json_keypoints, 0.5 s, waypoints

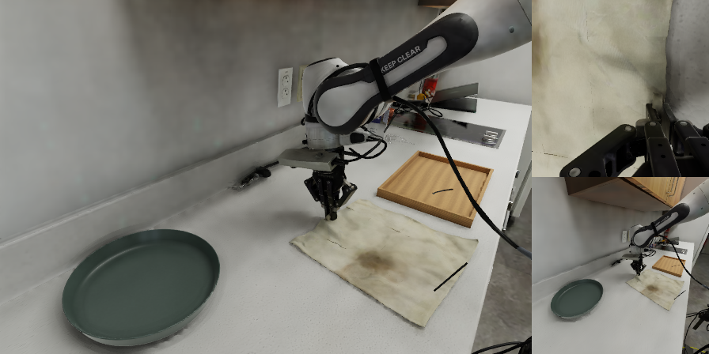R 662 -55 18, -21 2 -98, 97 -10 -21, 9. Camera 383 552 440, 55 -70 -45, -78 -63 3
{"arm": {"points": [686.3, -57.9, 135.0, 647.6, -54.0, 20.6, 675.7, -56.8, 14.6]}}

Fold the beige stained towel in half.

{"arm": {"points": [674.6, -57.1, 153.3, 646.5, -54.7, 36.2, 666.4, -56.6, 33.2]}}
